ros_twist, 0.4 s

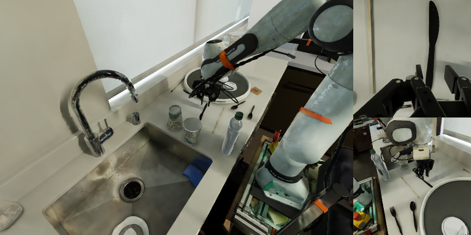R 445 -156 222, -1 0 -100, 97 23 -1, 36. Camera 138 558 824, 42 -59 -68, -81 -58 0

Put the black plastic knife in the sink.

twist: {linear: {x: 0.003, y: 0.001, z: -0.025}, angular: {x: 0.00, y: 0.00, z: 0.00}}
gripper: {position: 0.036}
